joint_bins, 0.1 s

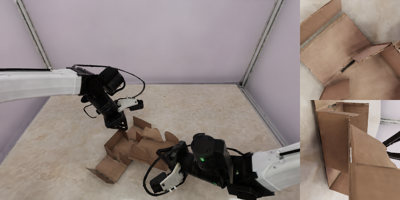R joints 67 92 32 35 13 -88, 200 -30 113, 56 72 -41, 21 36 91, 1. L joints -37 111 86 -47 16 30, 319 103 106, 7 -39 -92, -94 -34 8, 13. Camera -86 4 580, 76 0 -65, 0 -100 0

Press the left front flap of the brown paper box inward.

128 128 128 128 128 128 0 122 127 127 124 114 99 1
